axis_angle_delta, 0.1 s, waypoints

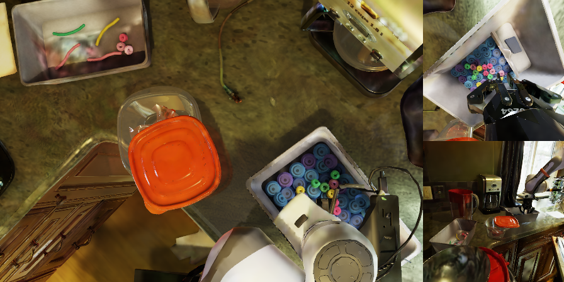R 356 -272 46, 0 0 -100, -100 -8 0, 25. Camera 468 -213 999, 5 16 -99, 6 -99 -16

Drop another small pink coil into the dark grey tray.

position: 0.8 -0.8 2.5; rotation: -0.37 0.81 0.46 0.3; gripper: 2.5
